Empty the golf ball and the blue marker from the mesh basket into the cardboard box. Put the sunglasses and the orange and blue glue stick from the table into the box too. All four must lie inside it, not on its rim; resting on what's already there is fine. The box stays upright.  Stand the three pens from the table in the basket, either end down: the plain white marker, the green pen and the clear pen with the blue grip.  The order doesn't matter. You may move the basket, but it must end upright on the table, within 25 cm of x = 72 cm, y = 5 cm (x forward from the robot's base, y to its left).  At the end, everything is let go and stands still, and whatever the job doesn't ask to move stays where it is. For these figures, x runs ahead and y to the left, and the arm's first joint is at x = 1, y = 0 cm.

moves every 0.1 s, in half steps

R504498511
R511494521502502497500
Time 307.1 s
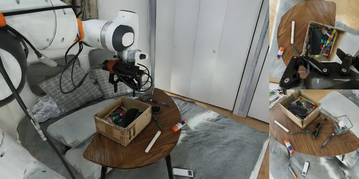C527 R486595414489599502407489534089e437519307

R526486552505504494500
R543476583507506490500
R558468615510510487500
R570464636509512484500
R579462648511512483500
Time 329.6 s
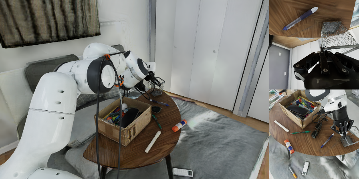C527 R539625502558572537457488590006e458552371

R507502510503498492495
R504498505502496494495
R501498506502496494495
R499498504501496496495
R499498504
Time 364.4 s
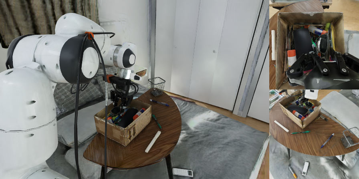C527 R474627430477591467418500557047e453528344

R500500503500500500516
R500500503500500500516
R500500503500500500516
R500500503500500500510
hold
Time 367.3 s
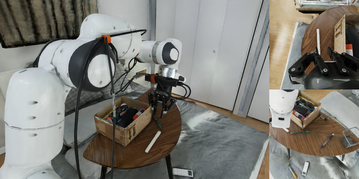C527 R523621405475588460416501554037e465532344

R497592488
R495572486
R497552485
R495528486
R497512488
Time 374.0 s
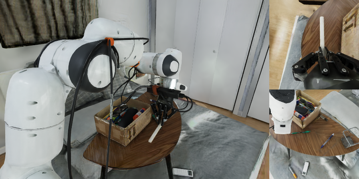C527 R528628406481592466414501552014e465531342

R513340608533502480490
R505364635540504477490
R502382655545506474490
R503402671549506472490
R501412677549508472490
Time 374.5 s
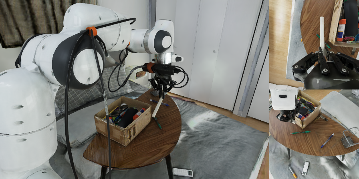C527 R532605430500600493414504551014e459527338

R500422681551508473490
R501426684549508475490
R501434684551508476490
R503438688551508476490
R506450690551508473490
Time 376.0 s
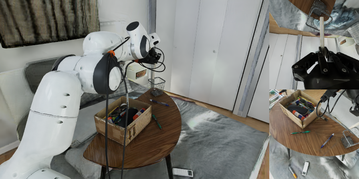C527 R533587514538572558416500555014e463548366

R510502540500506500490
R506498525499506502490
R504496518499506502490
R501498516498506503490
R499502514498506503490
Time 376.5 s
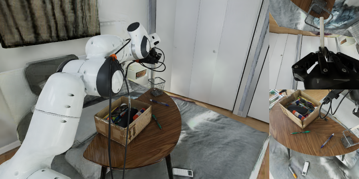C527 R534588516539572557417501556014e464551369

R499498514
R501484516
R504472511
R506468505
R504474501
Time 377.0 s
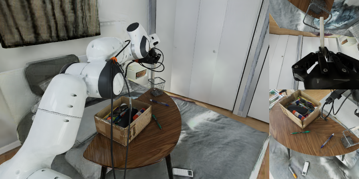C527 R534588518539572557418500557014e464554371

R501486498
hold
R500504497
R500506497
R500506497
R500504497
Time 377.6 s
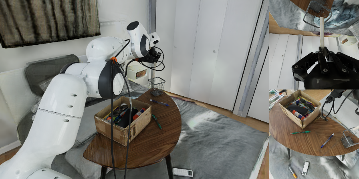C527 R534587518540572557418500557014e464554371

R500502497
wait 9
R497498498
R505504504
R514510511
R516538515
R517566521
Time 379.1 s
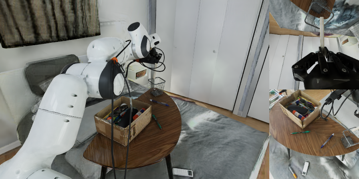C527 R535589518540573556418500558014e465555371

R512592524
R509606524
R504606518
R503600510
R500580503
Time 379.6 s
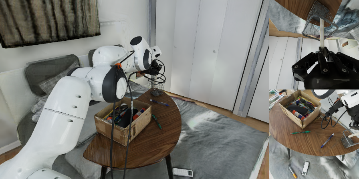C527 R536608519538573556418499557014e466559374

R498566499
R497548500
R497536500
R498520503
R498508506
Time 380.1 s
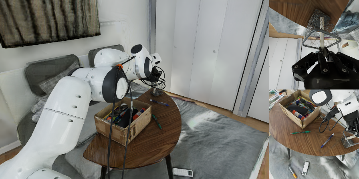C527 R536617518538573556418499557014e466560374

R500502507
R500498507
R500498507
R500498507
R500500507
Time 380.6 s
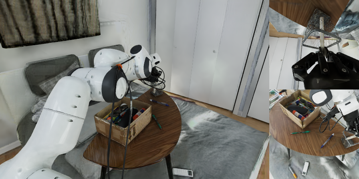C527 R536617518539573557418499557014e466560374

R499500504
R502502504
R502502504
R503502502
hold
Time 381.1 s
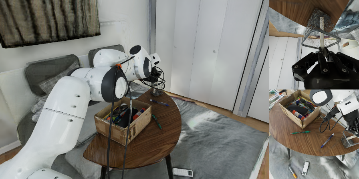C527 R535617519539572557418500557014e466560374

hold
hold
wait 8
R500500503500500500518
R500500503500500500518
R500502500500500500518
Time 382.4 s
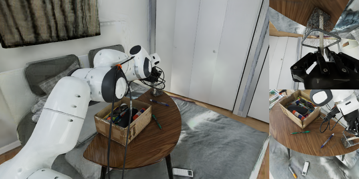C527 R536617519540572557418500557027e466560374

R500502500500500500509
hold
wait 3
R495486494
R491472488
R487456478
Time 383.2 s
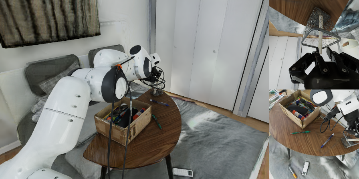C527 R536616519540571558418500557032e466559374

R481444468
R474458432487498500500
R468482397477494500500
R464514362452486501500
R461532337432478501500
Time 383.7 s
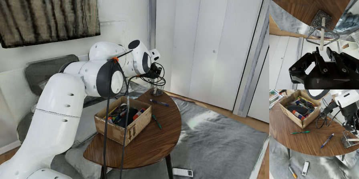C527 R535611511540576552417507555032e464552369

R460538331420468502500
R458538334415462506500
R457540342414458510500
R458542350416456514500
R461540360418454518500
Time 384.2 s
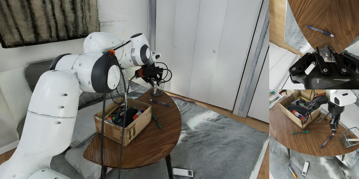C527 R531619484531594514408527528032e463546364

R467538369420454522500
R470538377422454526500
R474540385424454530500
R476546389427456533500
R478548390433458535500
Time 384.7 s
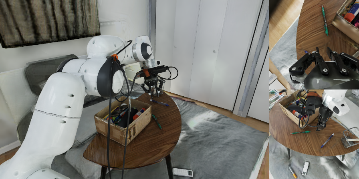C527 R526627459519594473402517492032e465551368

R481544400447466530500
R481538405459474527500
R483522424475482519500
R480510437483488515500
R478498453492490511500
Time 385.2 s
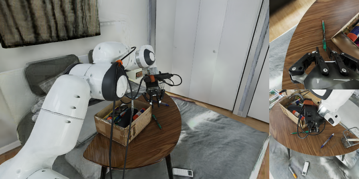C527 R527635447513589456402504479032e467555370

R475490463493492510500
R475484471496492509500
R477484475497494508500
R477484475497494508500
R477486475497494508500
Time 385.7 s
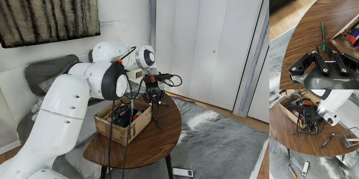C527 R526635446513589455403503478032e467554369

R481488475495496506500
R484494478496498505500
R489502484
R494506491
R498508499
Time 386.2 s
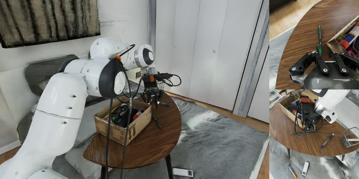C527 R523633443511588454403500476032e466551367

R502506504
R502502507
R502502507
R502502507
R502502507
R502502507
R502502507
R502502507
R502502507
R502502507
R502502507
R502502507
R502502507
R501504506
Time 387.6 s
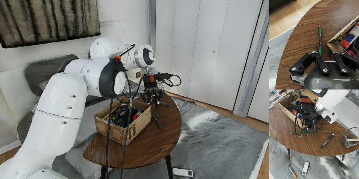C527 R524633443511588454403500476032e466551367

R500504503
hold
hold
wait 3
R500510500
R501520498
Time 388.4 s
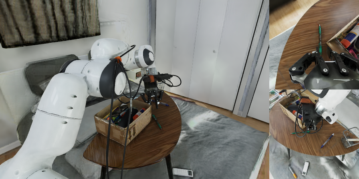C527 R524634443511588454403500476032e467552368

R501538498500498500500
R500548497
R498544493
R496542492
R496534489498498499500
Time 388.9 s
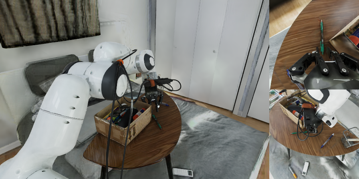C527 R524641444511589455403499475032e468554369

R496528489
R497524488
R497522488
R497522488
R497522488
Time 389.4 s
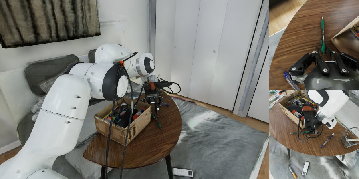C527 R524645444511589455403499475032e468555370

R497520488
R497514488
R497508488
R497504488
R498504486
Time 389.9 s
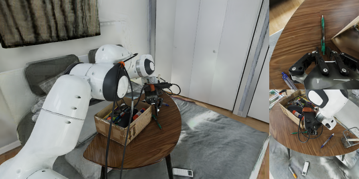C527 R524647444511589455403499475032e468555370

R498502486498498499468
R498502486498498499468
R497502488498498499471
R496504489498498499482
R494504491498498499491
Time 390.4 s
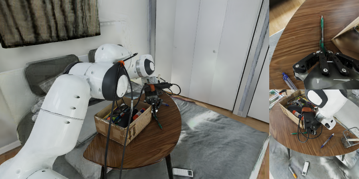C527 R524647444512589455403500475008e468554369

R494504491497498500492
R496504492497498500492
R498504496
R498504496
R498504499
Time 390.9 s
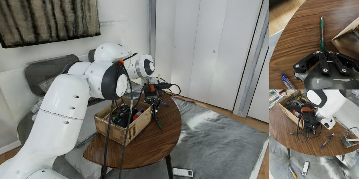C527 R524647443512589455403500475008e467553369

R498504499
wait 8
R500490500
R502478504
R506452522501500498492
R511426541505502496492
R519392575520506493492
R524370601533512490492
R524362614551520489492
R522364623563526490492
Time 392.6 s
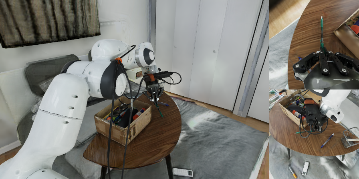C527 R528631457517594471403511480008e467552368

R521370624572530492492
R524374621576532493492
R523380618578532497492
R520386613577530501492
R518390612578530504492
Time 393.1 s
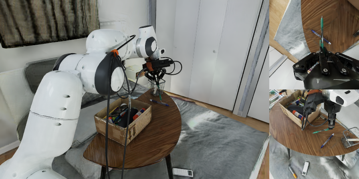C527 R533610481521596516402520506008e466545362

R518390609576528505492
R518392612577528508492
R520394613574526511492
R520402613564520511492
R521408611554516511492
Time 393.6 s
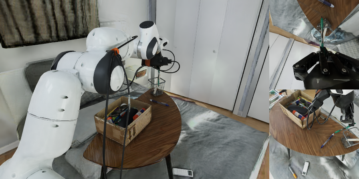C527 R536593501524581554405509529008e467544360

R523430608540512510492
R528448609530508507492
R528472589521504506492
R524492571515502504492
R517494551510500503492
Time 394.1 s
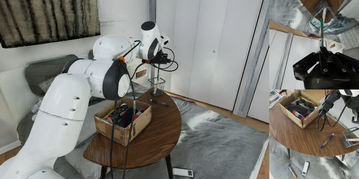C527 R539589513524574563406502534008e470551366

R512488537509500502492
R508478529506500502492
R505474524506500502492
R504476521
R503480520
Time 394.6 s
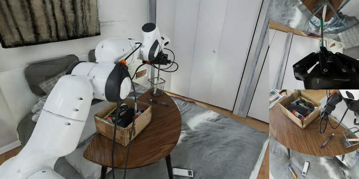C527 R539590515524573564406501535008e470554368

R505478516
R506470512
R508460509
R506456505
R504464501
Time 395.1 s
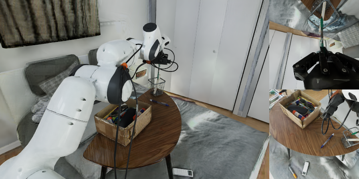C527 R540588517523573565406499535008e471557370

R503480500
R501494498
hold
R500506497
R500506497
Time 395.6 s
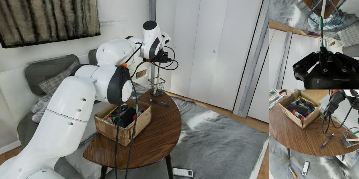C527 R540586517523572565406499535008e471557370

R500504497
hold
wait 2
R500514500
R500526503
R503554510
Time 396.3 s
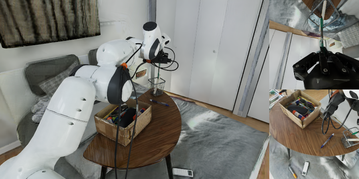C527 R540589517523573564406500534008e471558370

R503574515
R505592516
R503600515
R501594506
R498586499
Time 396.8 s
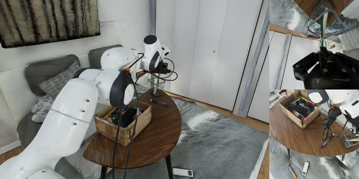C527 R540607519523574564406500534008e472562372

R498568493
R497554490
R497538490
R497528490
R498514493
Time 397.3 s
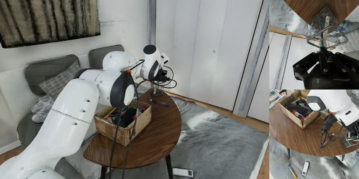C527 R540618518523573564406500534008e472562372

R499504494
R500496497
R500494497
R500494497
R500494497
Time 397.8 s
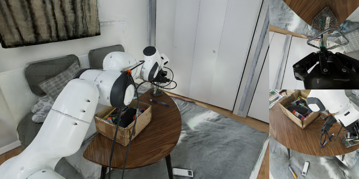C527 R540618518524573565406500535008e472562372

R498496496
R496496495
R495496496
R494496498
R496498499
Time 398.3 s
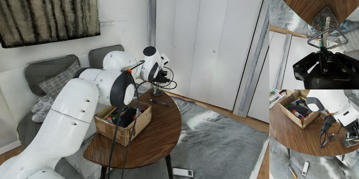C527 R540618518524572565406500534008e473561372

hold
hold
hold
R503500500500500500518
R502500501500500500518
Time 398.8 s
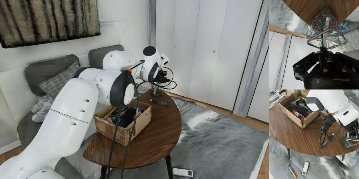C527 R540618517524572565406500534013e473561371

R502500501500500500518
R500500503500500500508
hold
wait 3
R498486496
R497474490
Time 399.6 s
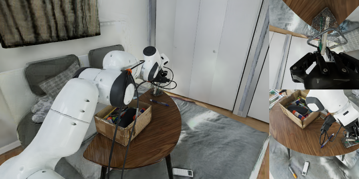C527 R540617517524572565406500534026e472560371

R493458480
R491446468
R492466448498510516500
R493488430497518530500
R497514422495530549500
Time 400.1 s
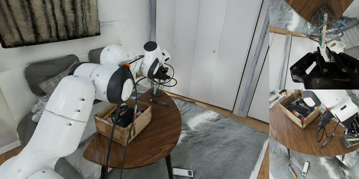C527 R540610513522572566408493539026e472555367

R498530420494540561500
R496534426492548567500
R494534435490552570500
R493532440488554572507
R496530442487556570507
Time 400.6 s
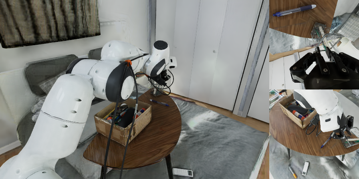C527 R540616502508580559432461562030e473551363

R502530444484558568505
R504528448482560567500
R506526452480562565500
R508526456479562564500
R510528460477562563500
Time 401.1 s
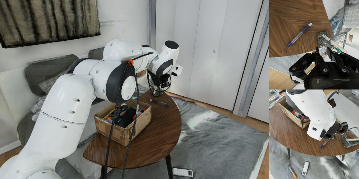C527 R540621491493586550478450584032e475551362

R513530462474564563500
R515536467471564561500
R519538469470564560500
R520540470468564556500
R521542469465564556500
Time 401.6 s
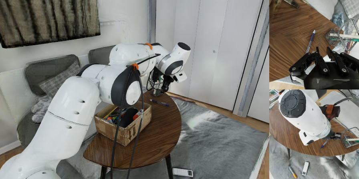C527 R540627483476588541528466590032e480555362

R521544466466558547500
R521546466469552541500
R519540472477538527500
R515532477483526519500
R511520486489516512500
